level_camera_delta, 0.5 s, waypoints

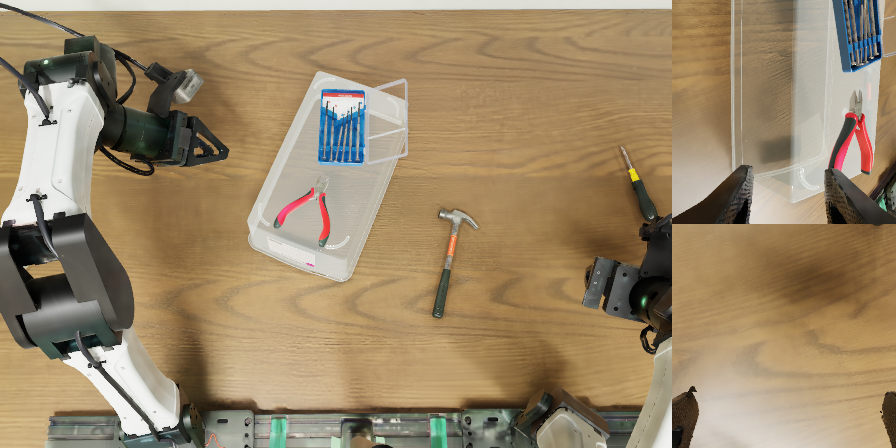R 402 763 178, 10 89 44, 98 0 -21, 91. L -172 727 357, 70 71 10, 70 -65 -28, 36. Camera 898, 0 95 32, 100 0 0

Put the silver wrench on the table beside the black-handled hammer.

R500500500501500502501 L418524468516507515501
